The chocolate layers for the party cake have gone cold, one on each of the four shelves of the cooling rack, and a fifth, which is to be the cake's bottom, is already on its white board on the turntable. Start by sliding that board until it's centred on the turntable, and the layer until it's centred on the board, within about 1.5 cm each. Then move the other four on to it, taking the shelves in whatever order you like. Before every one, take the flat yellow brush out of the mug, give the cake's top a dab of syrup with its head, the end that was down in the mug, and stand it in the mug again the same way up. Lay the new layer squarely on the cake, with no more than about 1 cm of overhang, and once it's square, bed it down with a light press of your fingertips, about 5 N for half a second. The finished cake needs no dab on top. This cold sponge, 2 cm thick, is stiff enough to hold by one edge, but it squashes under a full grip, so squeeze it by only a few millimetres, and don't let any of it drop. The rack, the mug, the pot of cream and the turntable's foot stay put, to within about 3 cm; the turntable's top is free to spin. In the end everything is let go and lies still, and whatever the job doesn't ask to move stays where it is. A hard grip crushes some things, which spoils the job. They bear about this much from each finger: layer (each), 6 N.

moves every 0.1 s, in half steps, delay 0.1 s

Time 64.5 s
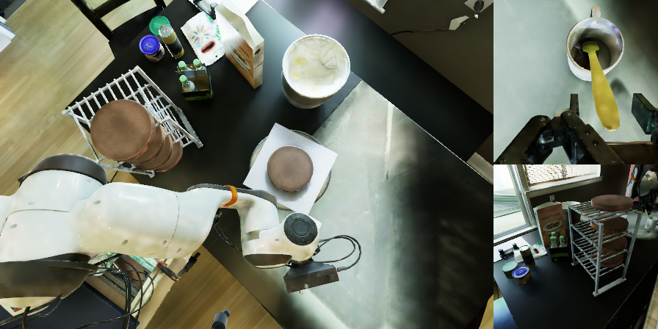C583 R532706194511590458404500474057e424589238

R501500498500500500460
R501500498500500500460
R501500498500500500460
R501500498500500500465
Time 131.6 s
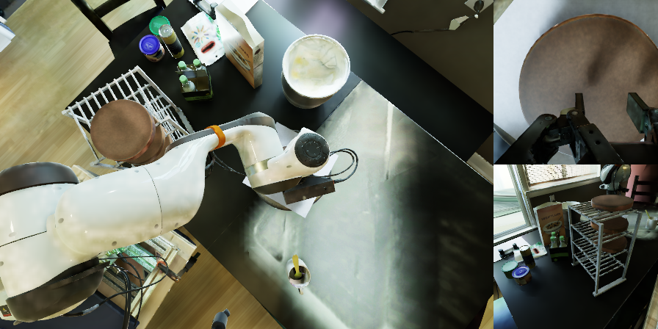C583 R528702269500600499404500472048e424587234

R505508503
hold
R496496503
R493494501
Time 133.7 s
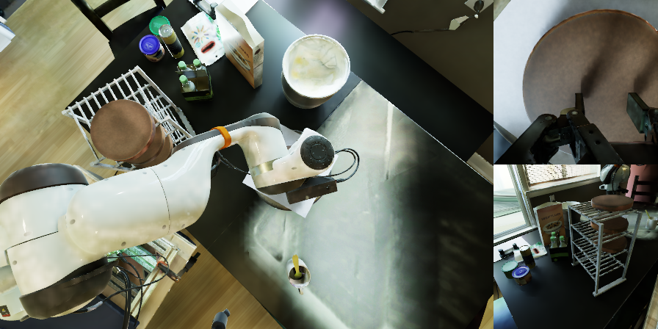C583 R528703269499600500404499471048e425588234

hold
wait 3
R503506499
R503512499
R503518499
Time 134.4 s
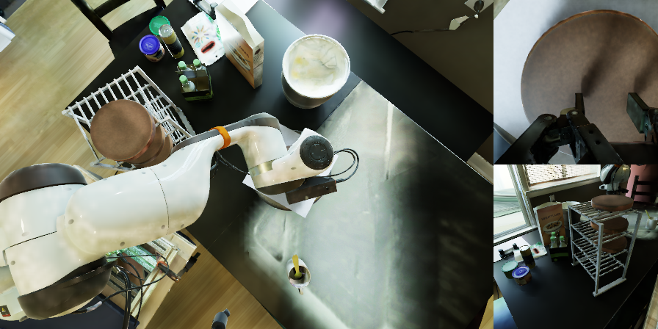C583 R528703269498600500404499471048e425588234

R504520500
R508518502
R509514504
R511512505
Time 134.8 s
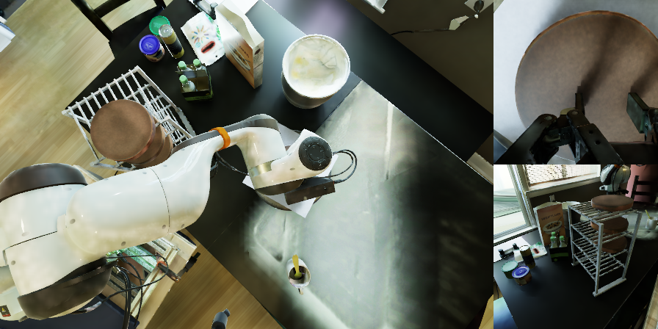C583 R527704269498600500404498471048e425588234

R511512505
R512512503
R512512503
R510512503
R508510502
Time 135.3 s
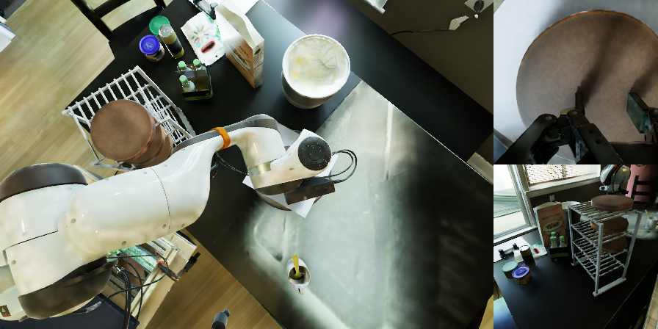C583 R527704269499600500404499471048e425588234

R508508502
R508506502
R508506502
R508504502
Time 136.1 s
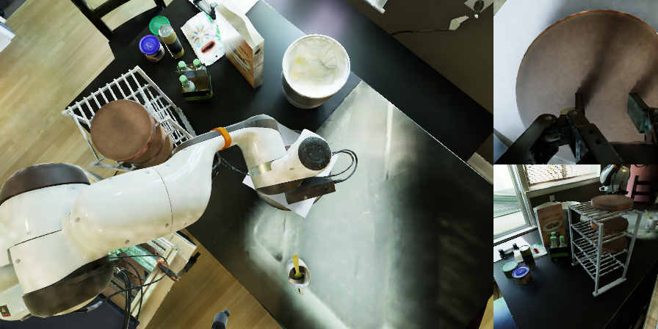C583 R528705269499600500404499472048e426589234

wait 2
R500494500
R500486500
R500476500
R498468499
R496442498
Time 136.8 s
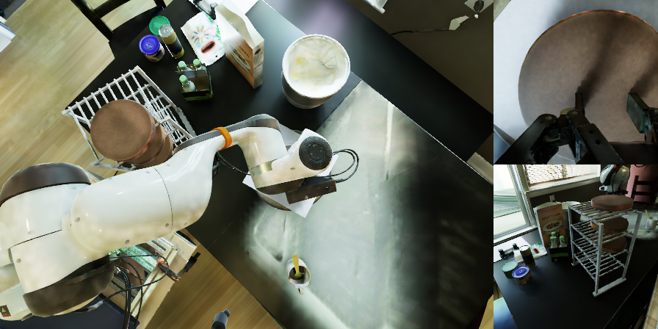C583 R529704270500600501404500472048e426589234

R493420496
R486392473490500502500
R479372447484500501500
R473394418474500498500
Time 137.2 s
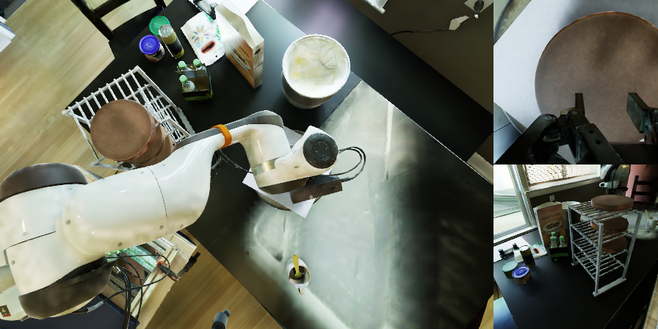C583 R532695268502600499404502472048e424587233

R470424398468500498500
R465458389466500497500
R461480416473500500500
R459488415474500498500
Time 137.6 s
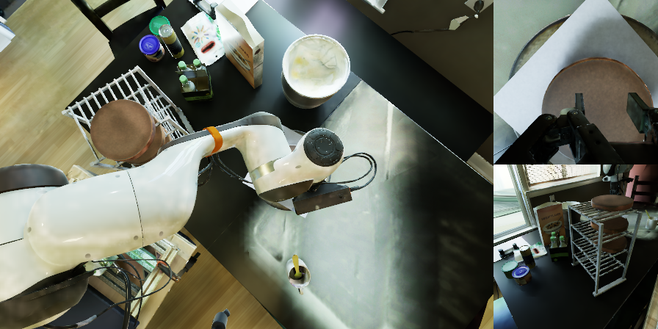C583 R533688255506599485404501471048e421583233

R463486411472500498500
R465482398468500493500
R467478422476500495500
R465478421476500495500
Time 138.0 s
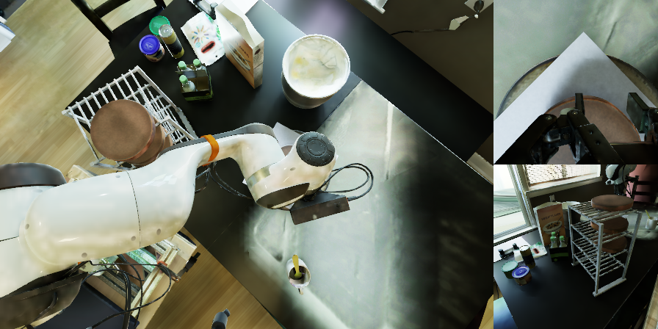C583 R533689244509595471404500471048e420582233

R466476414474500494500
R467478399470500492500
R466480423478500496500
R465482421478502496505
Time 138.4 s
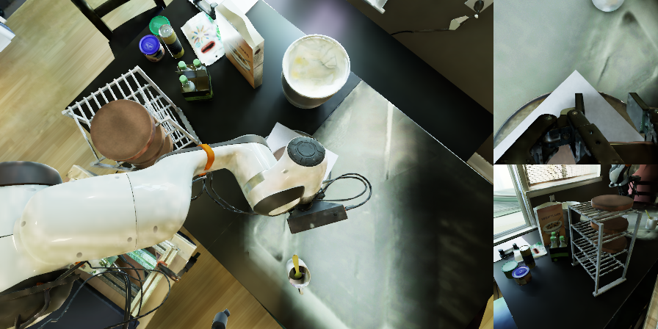C583 R533689232512590459404500471048e418580233

R466480414476500495505
R468480402470500492500
R470490396472500493500
R470498396474502494500
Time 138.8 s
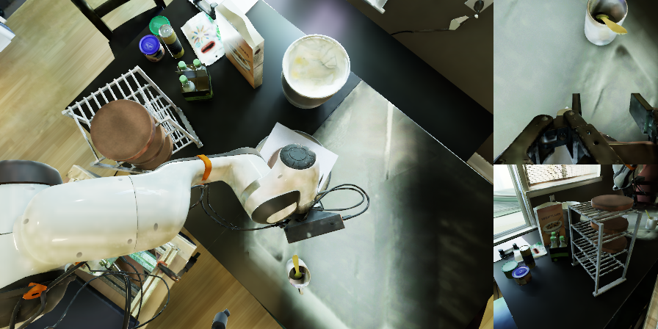C583 R532689220515583447404500471053e418580234

R471502408478502494500
R479518412482500496500
R485532417486500497500
R488532434490500497500
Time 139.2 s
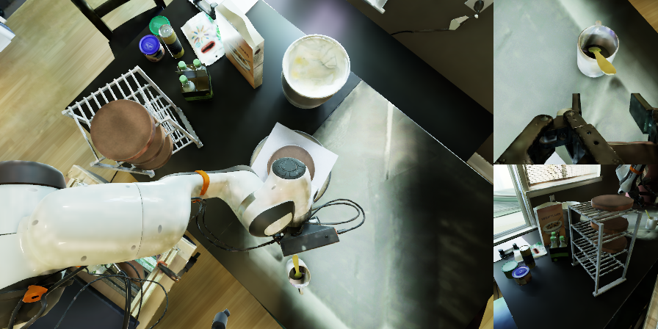C583 R532692207518577439404500472053e419581234

R491538440
R494538448
R495536451
R493524461
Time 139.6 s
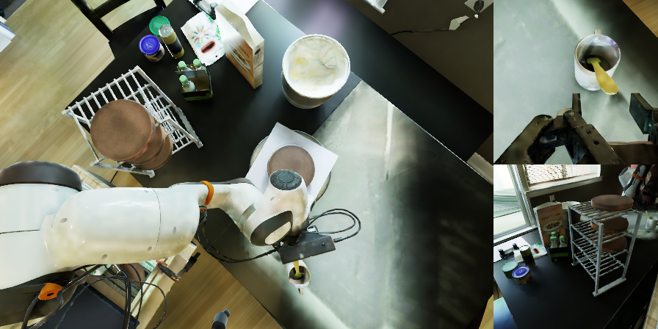C583 R533699200519576438404500471053e421584234

R495518464
R495514469
R496510471
R498510472
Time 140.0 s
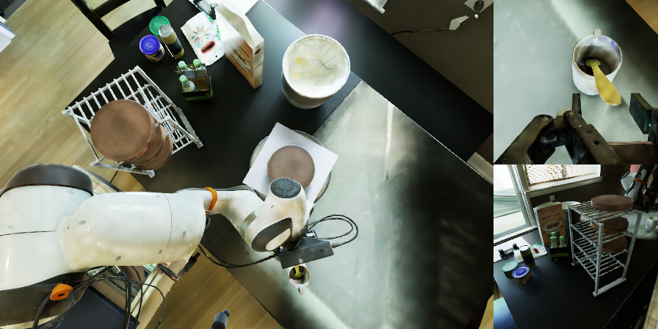C583 R533703197519576438404500471053e423586233

R498508472
R500506473
R499506475
R499506475
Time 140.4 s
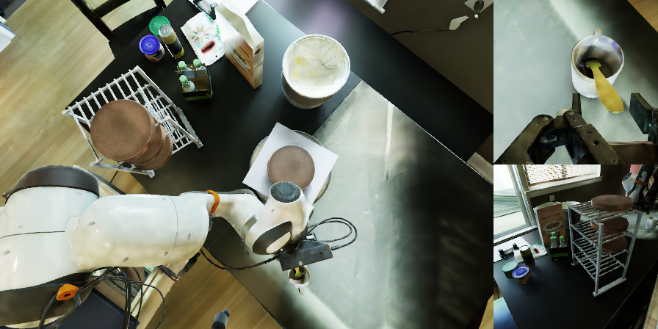C583 R533706195518576438404500471053e425587233

R497502479
R498498481
R496494485
R495490487
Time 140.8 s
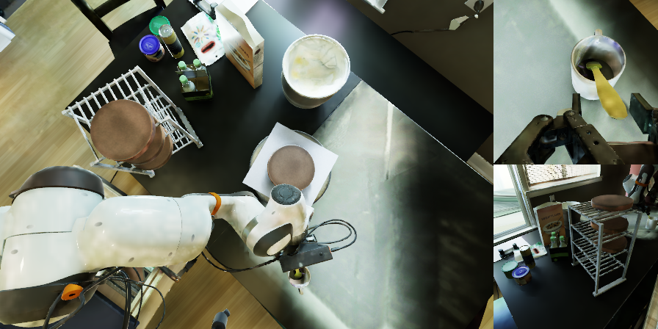C583 R533707194518576438404500471053e426588232

R495490487
R495490487
R495492488
R493492492
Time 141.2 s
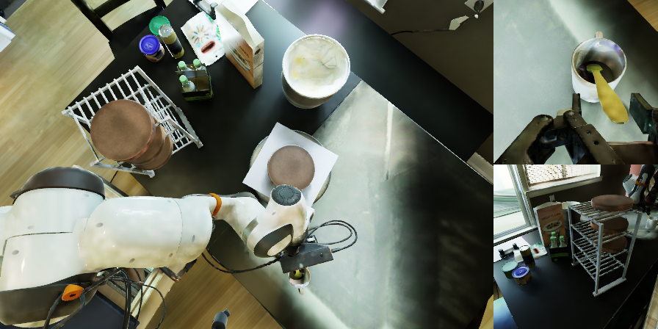C583 R534707192519575437404500472053e426588232

R492492498
R494494504
R493494505
R492496507
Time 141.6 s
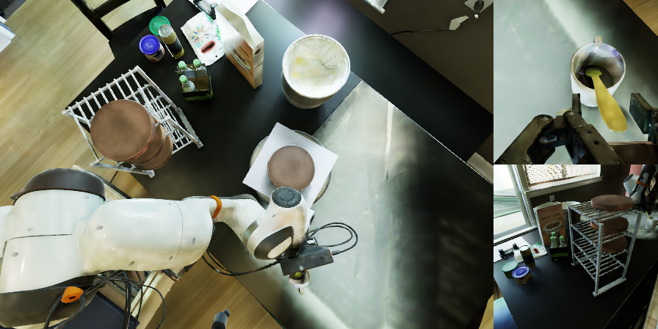C583 R534706191519575437404500472053e426588232

R491498505
R490500502
R489500499
R490500497
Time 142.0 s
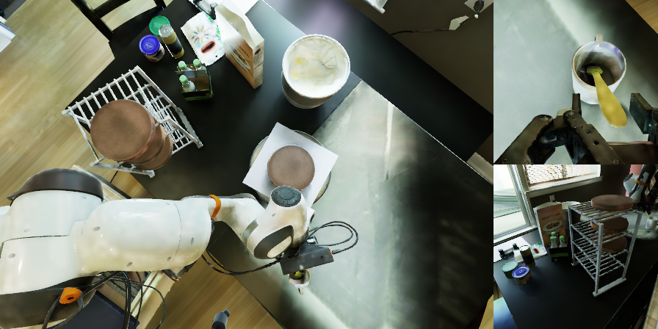C583 R534706192519576437404500472053e425588231

R495500497
hold
hold
hold
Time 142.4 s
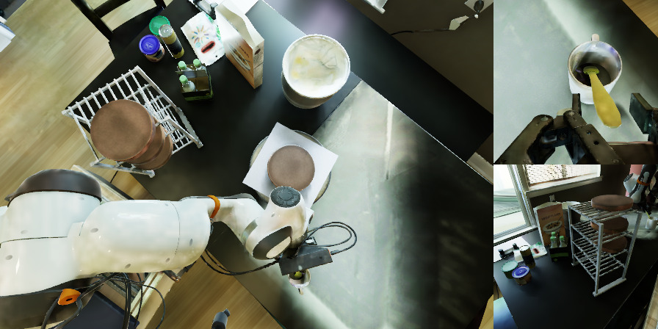C583 R533706192518576437404500472053e425587231

hold
R502500501499500502460
R502500501499500502460
R502500501500500500460
R504500500500500500460
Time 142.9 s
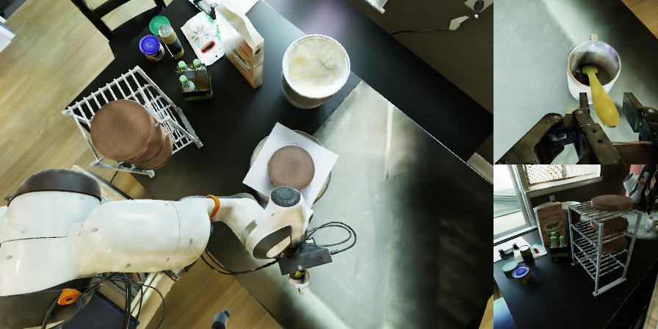C583 R532706192518576437404499472031e425587231

R504500500500500500469
R504500500500500500478
R504500500500500500480
R504500500500500500480
R504500500500500500480
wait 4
R498478504502500501490
R497454510504500502490
R496422509515500505490
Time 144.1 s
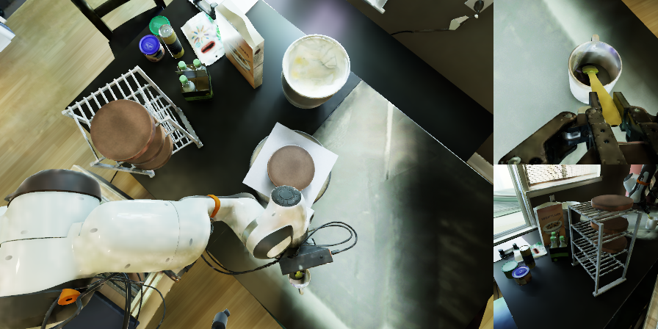C583 R533704192518575437404500472021e424586230

R491398509527500509490
R490372506529498510490
R487356505525498508490
R485346508517498506490
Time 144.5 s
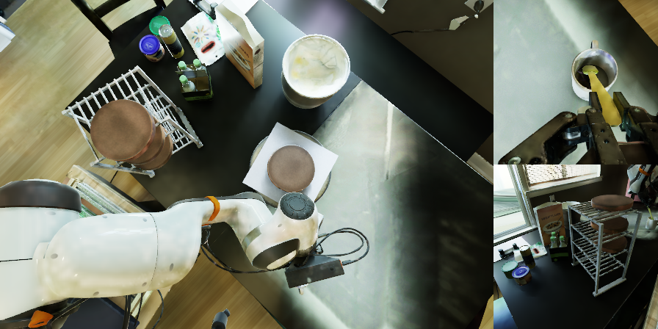C583 R534688192515582445404500473021e419579226

R481346515512498503490
R479354539506498501490
R476364557505496498490
R474408581505496498490
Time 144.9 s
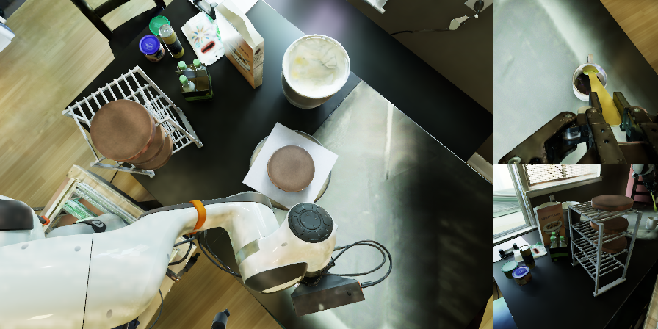C583 R533664194515584448404501473021e411570222

R471446595506498496490
R470478603504498495490
R476498577
R472508575503502495490
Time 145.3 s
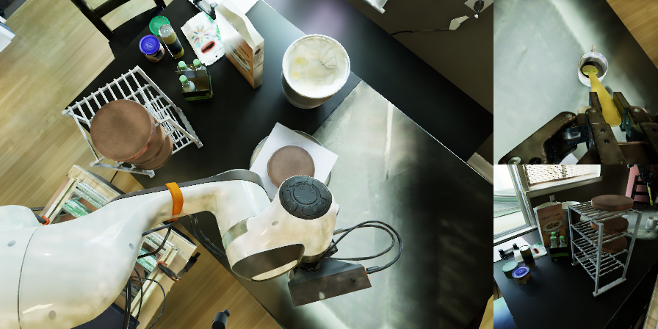C583 R531655208518585450404503471020e405567223

R471508577504504493490
R467506586504504491490
R470504570504502493490
R468502574502502492490
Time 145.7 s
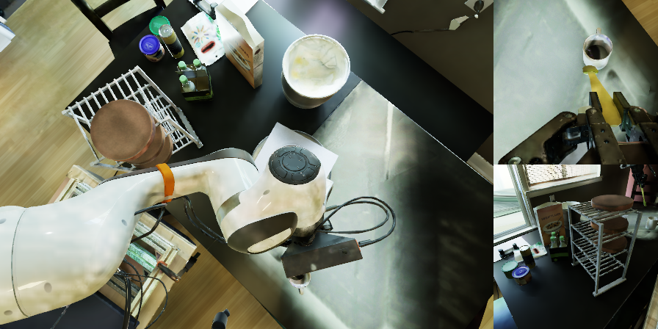C583 R529656220520585452405506471020e404566225

R468502575502502492490
R466502583501502489490
R469502567500502491490
R470500570500502491490
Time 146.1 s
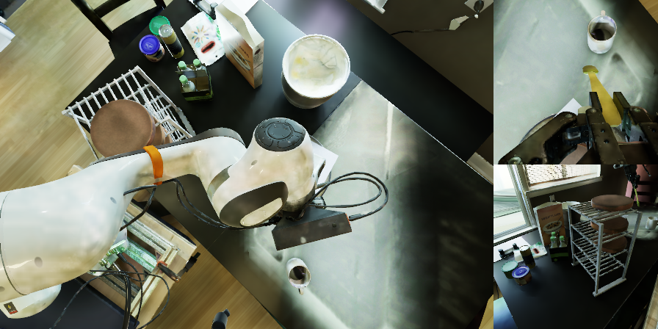C583 R527656232523585453405510471020e402566227

R470500570500502491490
R470500579501502489490
R473500565500502491490
R473500569500502491490
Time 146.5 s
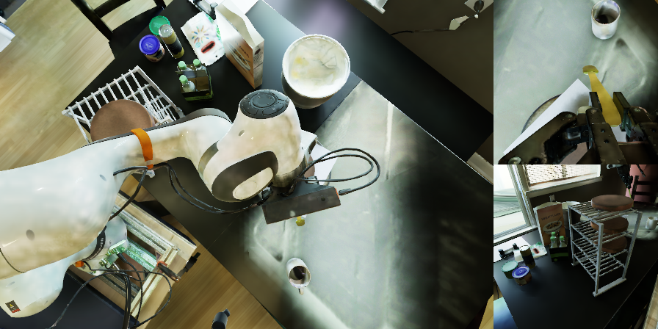C583 R524656244526585454405513471020e400566230

R474500572500502491490
R474500581501502489490
R479498565500502491490
R482498569501502489490
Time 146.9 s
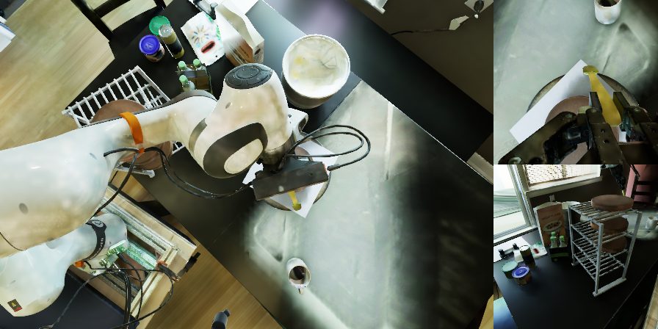C583 R520656255528585456406517471020e399566232

R485496573499504488490
R484496583499504488490
R488500570498502490490
R490504575498502490490
